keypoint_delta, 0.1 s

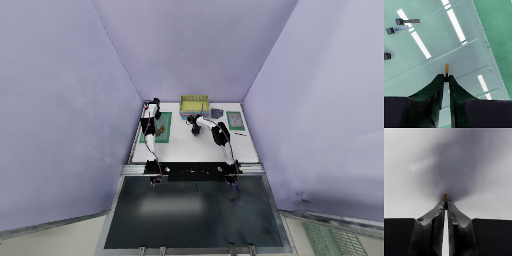R 42 937 491, 9 99 13, 94 -4 -34, 6. L -365 932 686, -39 91 16, 43 3 90, 7. Camera 954, 1 85 52, 100 -1 0

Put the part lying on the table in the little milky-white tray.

R496483500499500501490502505 L500481499498498501502500510
